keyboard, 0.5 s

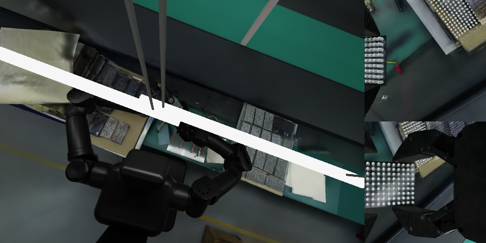R 64 1002 300, -18 67 72, 79 -33 51, 81. L 37 993 339, 28 94 18, 80 -34 50, 68. Camera 1177, 10 97 20, 99 -11 0

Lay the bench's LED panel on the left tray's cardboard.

R> d3 r17 s11 L> a6 r15 w8 x16
